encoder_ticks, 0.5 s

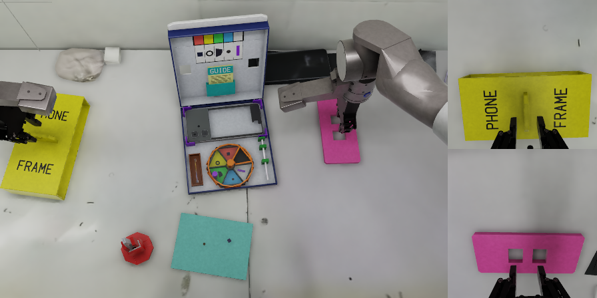R joints 97 30 -128 -67 26 26 63, 510 -268 51, -1 -14 -99, 100 3 -1, 29. L joints -106 56 129 -69 -29 -7 -70, 464 383 104, -3 -22 -98, -99 13 0, 28. Camera 149 -1 863, 34 -1 -94, 0 -100 1
3153,2393,596,1291,2346,2343,2766,29,843,2685,3516,1261,1716,1974,1256,28

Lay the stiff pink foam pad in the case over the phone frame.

3157,2392,590,1297,2349,2336,2764,29,843,2685,3516,1261,1716,1974,1256,28
